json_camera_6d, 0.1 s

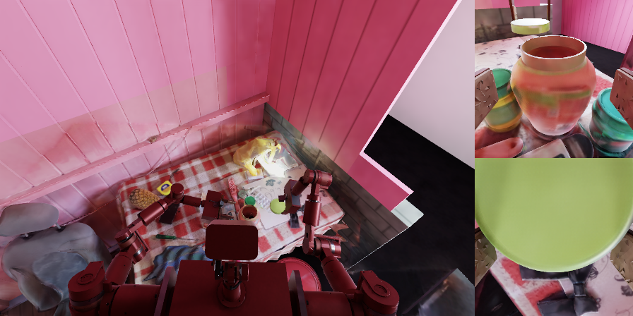R 240 246 1201, -21 60 77, 6 -78 62, 73. L -27 262 1185, 97 23 10, -12 78 -62, 74. Camera 1224, 0 -63 -78
{"right": {"position": [0.240, 0.246, 1.201], "rotation": [-0.976, -0.177, -0.126, 0.062, -0.781, 0.621], "gripper": 0.073}, "left": {"position": [-0.027, 0.262, 1.185], "rotation": [0.218, -0.589, -0.778, -0.119, 0.775, -0.620], "gripper": 0.074}}

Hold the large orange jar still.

{"right": {"position": [0.240, 0.241, 1.196], "rotation": [-0.975, -0.182, -0.127, 0.065, -0.781, 0.621], "gripper": 0.066}, "left": {"position": [-0.027, 0.259, 1.185], "rotation": [0.217, -0.588, -0.780, -0.119, 0.777, -0.618], "gripper": 0.074}}
